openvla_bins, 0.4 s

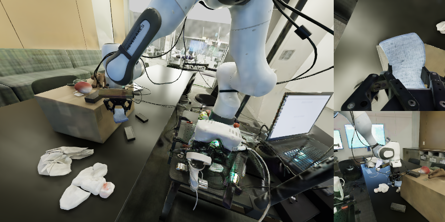R -271 19 605, -14 85 51, -96 2 -29, 53. Camera 595, 15 -84 -53

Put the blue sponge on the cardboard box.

134 75 139 128 135 133 39
